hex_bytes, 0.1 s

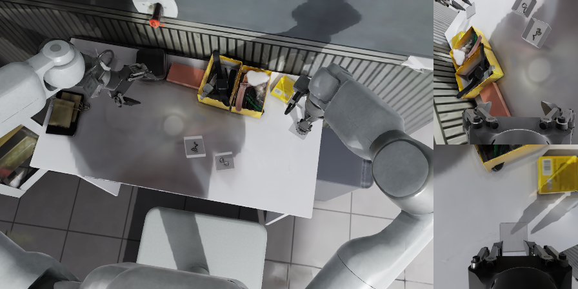R 263 1087 358, 1 100 -1, 58 0 82, 38. L -195 977 431, 53 84 15, -63 50 -60, 88. Camera 1113, 0 96 27, 100 0 0

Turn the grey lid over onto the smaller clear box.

8007F7807800800800903800800800800800800015
